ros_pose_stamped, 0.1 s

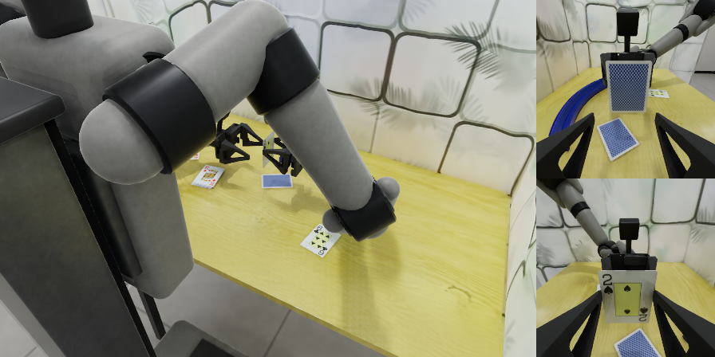R 417 -27 130, 0 100 0, 100 0 -1, 60. L 421 34 101, 0 -100 -1, -100 0 1, 75. Camera -262 -383 644, 68 37 -63, 48 -88 0
right_pose: {position: {x: 0.4167, y: -0.0273, z: 0.1298}, orientation: {x: -0.501, y: -0.496, z: -0.497, w: 0.505}}
right_gripper: {position: 0.0601}
left_pose: {position: {x: 0.4213, y: 0.0336, z: 0.1013}, orientation: {x: 0.505, y: -0.498, z: 0.496, w: 0.501}}
left_gripper: {position: 0.0753}

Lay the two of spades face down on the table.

right_pose: {position: {x: 0.4194, y: -0.0276, z: 0.1316}, orientation: {x: -0.499, y: -0.499, z: -0.500, w: 0.502}}
right_gripper: {position: 0.0527}
left_pose: {position: {x: 0.4213, y: 0.0311, z: 0.1017}, orientation: {x: 0.505, y: -0.499, z: 0.497, w: 0.499}}
left_gripper: {position: 0.0761}
